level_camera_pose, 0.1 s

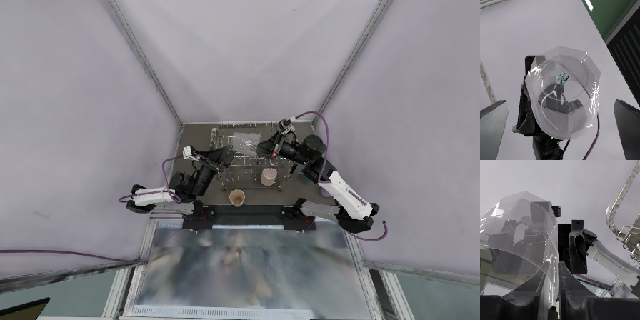R 36 454 314, -91 -13 38, 3 92 39, 8. L -50 436 293, 48 -39 78, -8 -91 -41, 92. Camera 960, -3 87 50, 100 3 0
R509614328409487538503592539008 L487609323548461578492409459092

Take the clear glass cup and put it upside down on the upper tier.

R509614328408487538503592539000 L494606328553460575489409460092
